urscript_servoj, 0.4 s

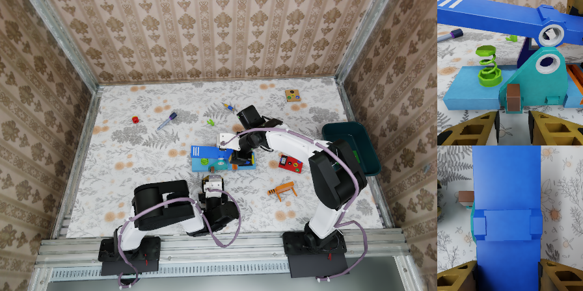R joints 29 101 67 -32 -23 -56, 311 -46 91, 13 52 -85, 99 -2 14, 43. L joints -79 120 35 46 -74 -36, 234 25 41, 98 2 -18, 2 -100 -1, 24. Camera -138 -9 939, 49 1 -87, -3 -100 -2
servoj([0.4990, 1.7643, 1.1660, -0.5509, -0.3959, -0.9708]) # right
rq_move(137) # right
servoj([-1.3799, 2.0935, 0.6143, 0.8092, -1.2871, -0.6370]) # left
rq_move(189) # left

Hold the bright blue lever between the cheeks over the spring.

servoj([0.5047, 1.7486, 1.1467, -0.5399, -0.3913, -0.9653]) # right
rq_move(177) # right
rq_move(191) # left
